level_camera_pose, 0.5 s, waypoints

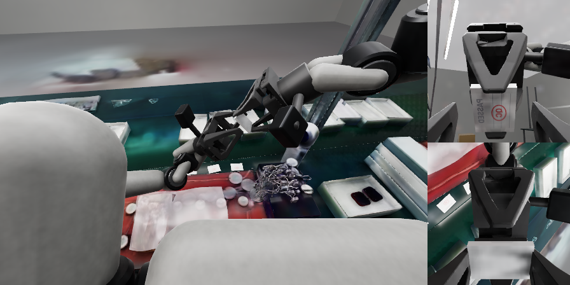R 64 207 266, -66 73 18, -70 -68 20, 45. L 53 217 269, 66 -73 -18, -26 0 -96, 59. Base. Camera 519, -1 72 70, 100 1 0
R516552317434573518430432520045 L513554317566427482474500404059 B500500500

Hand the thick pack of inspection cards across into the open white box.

R518551316434573518430432521040 L513554318567427482474500403063
